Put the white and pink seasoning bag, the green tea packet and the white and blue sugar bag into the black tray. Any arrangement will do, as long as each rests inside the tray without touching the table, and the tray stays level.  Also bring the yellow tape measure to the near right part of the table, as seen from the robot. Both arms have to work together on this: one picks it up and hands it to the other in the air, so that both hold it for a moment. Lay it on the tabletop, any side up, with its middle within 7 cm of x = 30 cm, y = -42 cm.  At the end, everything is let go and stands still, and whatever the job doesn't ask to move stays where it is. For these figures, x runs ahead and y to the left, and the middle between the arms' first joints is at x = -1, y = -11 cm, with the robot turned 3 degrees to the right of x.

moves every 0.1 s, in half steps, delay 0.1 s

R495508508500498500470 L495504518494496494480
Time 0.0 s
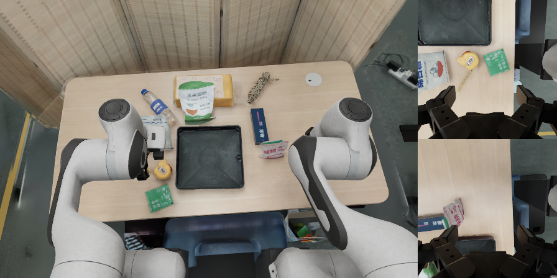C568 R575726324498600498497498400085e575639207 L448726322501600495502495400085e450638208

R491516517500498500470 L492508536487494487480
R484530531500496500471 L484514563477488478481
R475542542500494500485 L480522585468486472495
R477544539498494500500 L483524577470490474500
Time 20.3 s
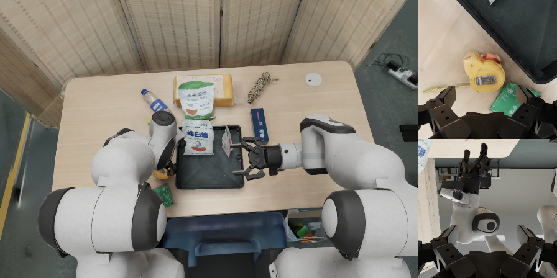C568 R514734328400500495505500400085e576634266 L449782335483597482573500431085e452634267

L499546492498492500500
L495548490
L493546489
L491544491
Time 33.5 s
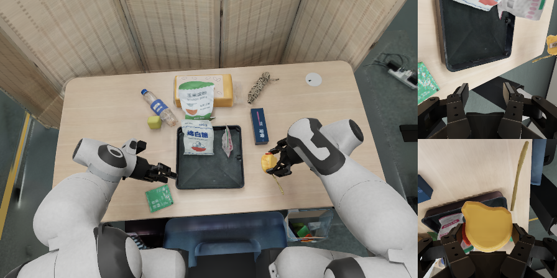C568 R551755331446584499479485403068e571631238 L462759317572569491570428506050e444631243

R579522491495508462490 L465554460514504525500
R579528491495508460490 L465564458514504525500
R585534492493510455490 L463570459514506525500
R575528493495508462490 L468558468513506521500
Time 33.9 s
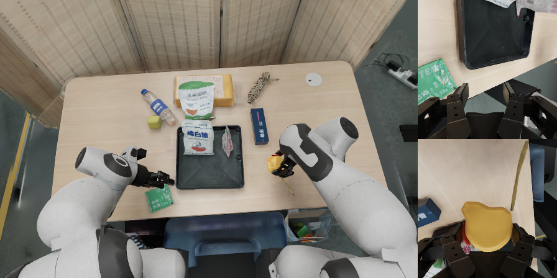C568 R558760331462592498473487405068e570631238 L458768314564577495577436503050e444631243

R575538493493508459490 L474568472509504517500
R576548495491508455490 L477582478509504515500
R566542498492508463490 L483572485507504511500
R564552500491508461490 L483580483503506510500
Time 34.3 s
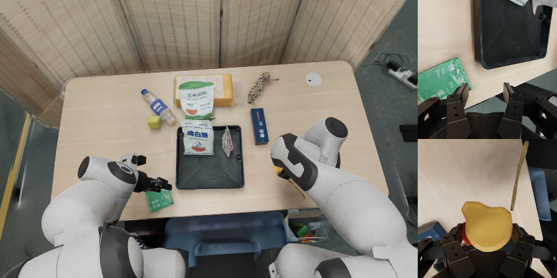C568 R565764330480598496467490406068e568631240 L455776312558582499582442501050e444631245

R566560500489508455490 L485582485501506510500
R572570503487510449490 L485574489501506510500
R570578503488512447490 L485566491499508510500
R564580504487512451490 L486554495499508508500
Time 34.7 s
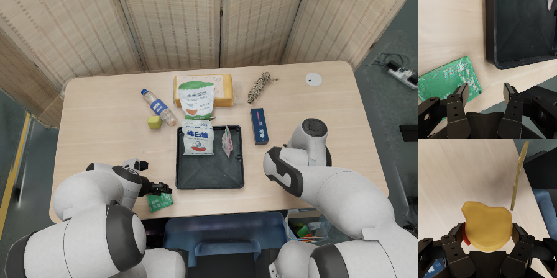C568 R572772329504600492462494408068e567631247 L454784310555583500583445501050e444632255

R559580510489512457490 L486544499502506506500
R545558515492508473490 L488534499502506504500
R537554519493506483490 L488532497502506504500
R537548519495506488490 L490530497502506504500
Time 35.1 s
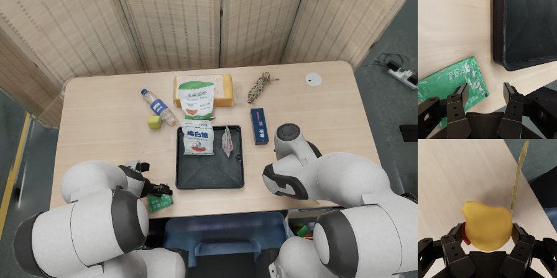C568 R576782328525596488458499409068e571633260 L454789310555584499584445500050e445633262

R541542515495504486490 L490530497502506504500
R541538511495504490490 L490530495502506506500
R541534511495504492490 L490530495502506506500
R541530511496504494490 L490528495502506506500
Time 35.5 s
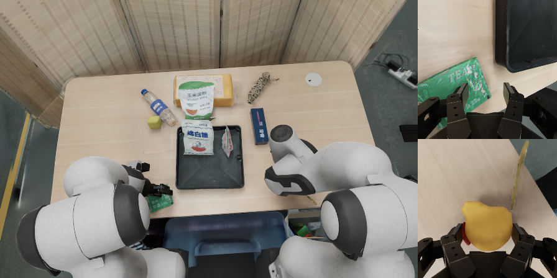C568 R576787328528595487457500410068e576635268 L454790310555584499584445500050e445634264

R541528511496502494490 L490526495502506504500
R540524509498502494490 L488524495502506504500
R537524511498502494490 L488528493502506504500
R537524511498502494490 L488530493502506504500
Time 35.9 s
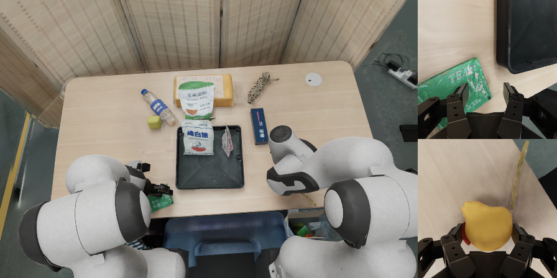C568 R577791328528595485456499410068e579637273 L454791311555584499584445500050e445634266

R535522510 L488530493502506506500
R535516510 L489530491500506506500
R533512510 L489528491500506506500
R535508512 L489528491500506506500
